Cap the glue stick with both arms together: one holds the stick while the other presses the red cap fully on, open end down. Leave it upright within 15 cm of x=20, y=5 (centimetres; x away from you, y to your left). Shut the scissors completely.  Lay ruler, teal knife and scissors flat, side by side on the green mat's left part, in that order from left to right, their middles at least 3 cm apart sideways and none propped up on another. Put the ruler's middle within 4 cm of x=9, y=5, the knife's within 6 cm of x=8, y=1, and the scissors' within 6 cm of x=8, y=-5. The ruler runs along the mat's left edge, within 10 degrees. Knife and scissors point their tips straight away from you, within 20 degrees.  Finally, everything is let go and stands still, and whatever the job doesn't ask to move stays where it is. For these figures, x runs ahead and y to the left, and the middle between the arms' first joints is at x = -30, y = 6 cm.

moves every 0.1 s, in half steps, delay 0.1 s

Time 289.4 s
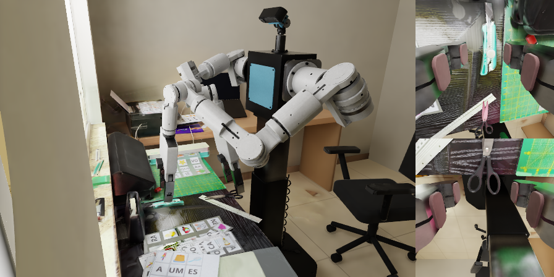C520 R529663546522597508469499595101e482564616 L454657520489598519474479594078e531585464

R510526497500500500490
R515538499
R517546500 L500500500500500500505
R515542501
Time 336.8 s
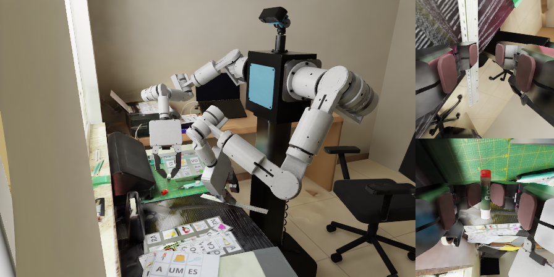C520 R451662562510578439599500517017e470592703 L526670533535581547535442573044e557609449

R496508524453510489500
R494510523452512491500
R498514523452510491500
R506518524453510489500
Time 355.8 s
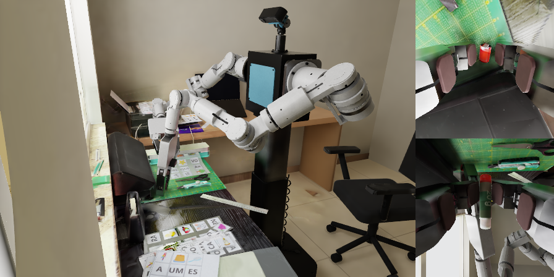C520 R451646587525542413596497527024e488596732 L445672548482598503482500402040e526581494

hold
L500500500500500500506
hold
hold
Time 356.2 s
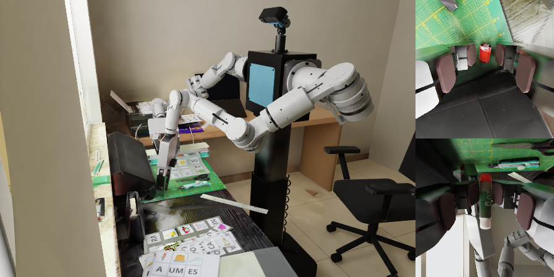C520 R451646587525542413596497527024e488596732 L445672548482598503482500402040e526581494

hold
L500500500500500500505
hold
hold
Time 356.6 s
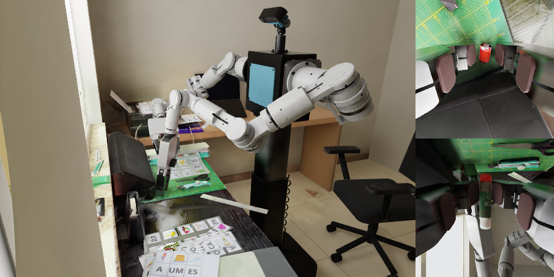C520 R451646587525542413596497527024e488596732 L445672548482598503482500402043e526581494

hold
L500500500500500500506
hold
hold
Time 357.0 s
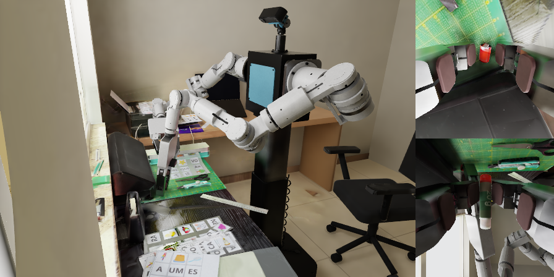C520 R451646587525542413596497527024e488596732 L445672548482598503482500402044e526581494

hold
hold
L500500500500500500505
hold
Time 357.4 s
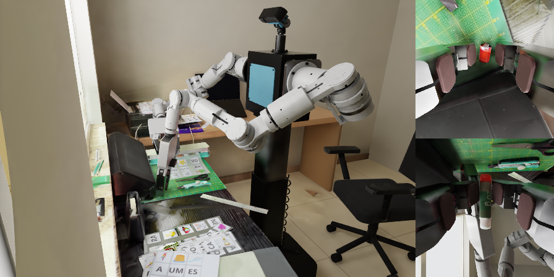C520 R451646587525542413596497527024e488596732 L445672548482598503482500402046e526581494

hold
hold
L500500500500500500506
hold
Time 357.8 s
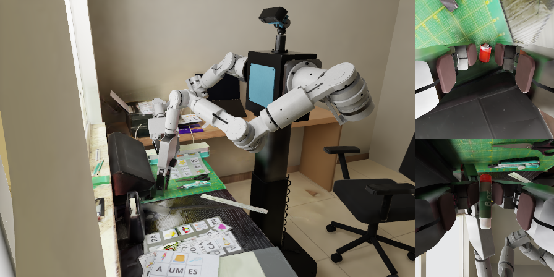C520 R451646587525542413596497527024e488596732 L445672548482598503482500402047e526581494

hold
hold
hold
L500500500500500500505
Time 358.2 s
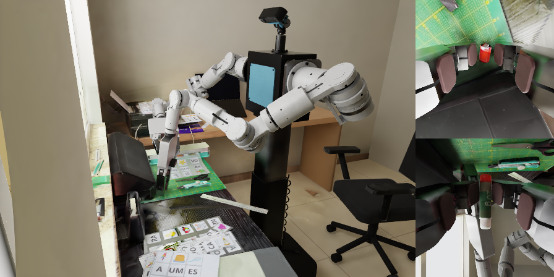C520 R451646587525542413596497527024e488596732 L445672548482598503482500402046e526581494

hold
hold
hold
L500500500500500500507
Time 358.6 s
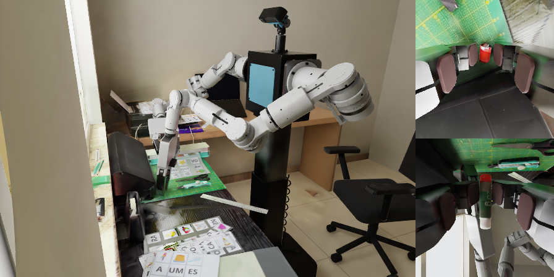C520 R451646587525542413596497527024e488596732 L445672548482598503482500402046e526581494

hold
hold
hold
L500500500500500500506
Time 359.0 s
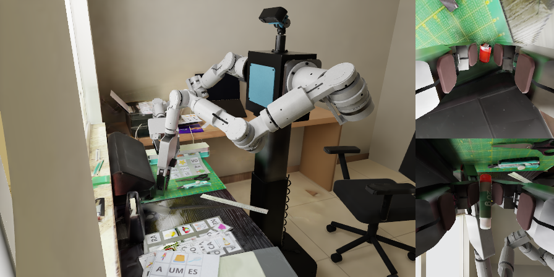C520 R451646587525542413596497527024e488596732 L445672548482598503482500402044e526581494

hold
hold
hold
hold
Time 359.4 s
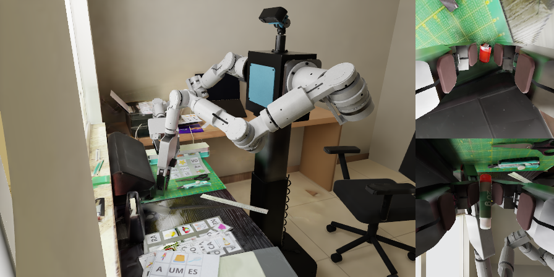C520 R451646587525542413596497527024e488596732 L445672548482598503482500402040e526581494

L500500500500500500506
hold
hold
hold
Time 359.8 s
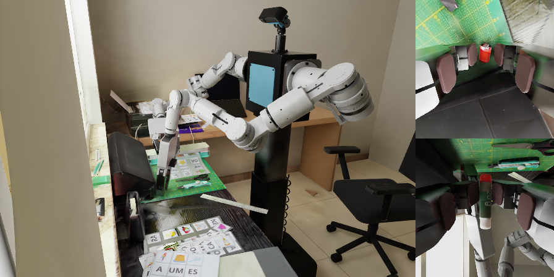C520 R451646587525542413596497527024e488596732 L445672548482598503482500402039e526581494

L500500500500500500507
hold
hold
hold
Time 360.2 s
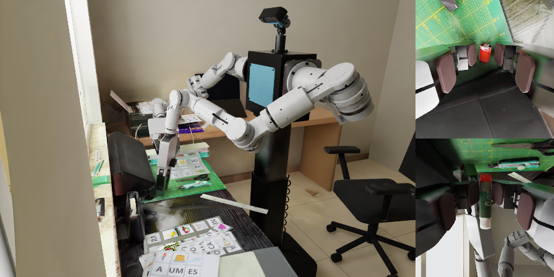C520 R451646587525542413596497527024e488596732 L445672548482598503482500402039e526581494

L500500500500500500505
hold
hold
hold
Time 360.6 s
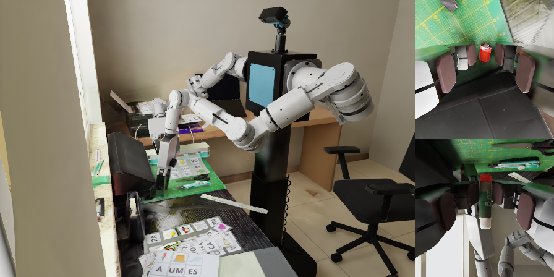C520 R451646587525542413596497527024e488596732 L445672548482598503482500402039e526581494

hold
L500500500500500500506
hold
hold
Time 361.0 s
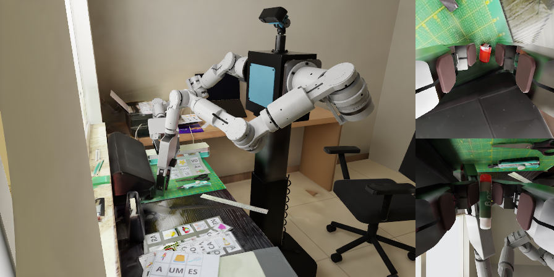C520 R451646587525542413596497527024e488596732 L445672548482598503482500402040e526581494

hold
L500500500500500500506
hold
hold
